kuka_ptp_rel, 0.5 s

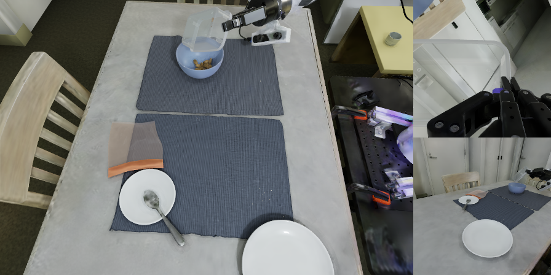R joints -50 41 -1 -112 89 79 -118, 548 -230 200, 69 71 13, -63 51 59, 5. Camera 560 297 595, 4 -46 -89, -100 -7 0

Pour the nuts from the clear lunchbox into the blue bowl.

PTP_REL {A1 -0.03, A2 -0.07, A3 0.04, A4 -0.12, A5 -0.05, A6 0.06, A7 -0.05}
GRIP(0.3)
